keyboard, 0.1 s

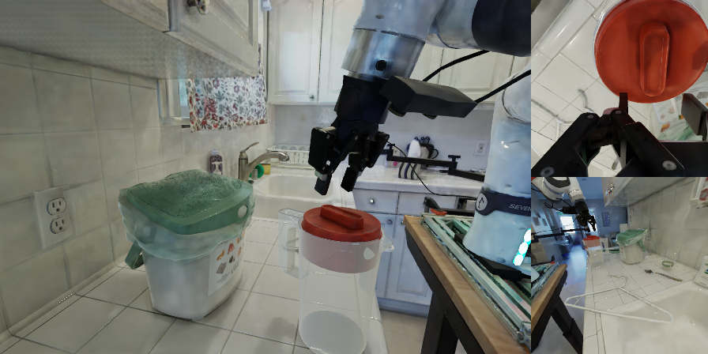R 115 106 405, -17 96 23, -86 -3 -51, 55. Camera 370, 0 22 97, 100 -1 0

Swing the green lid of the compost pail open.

> a1 r2 w4 k3 e2 z5
